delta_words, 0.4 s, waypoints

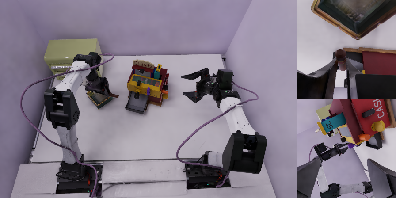R 188 735 517, -60 48 64, 19 86 -47, 87. L -217 845 535, 7 100 -1, 16 0 99, 16. Camera 958, 1 86 51, 100 -1 0

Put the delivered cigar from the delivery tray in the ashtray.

R right 0 close 1 L left 52 up 3 away 21 ccw 2 tipleft 4 close 16
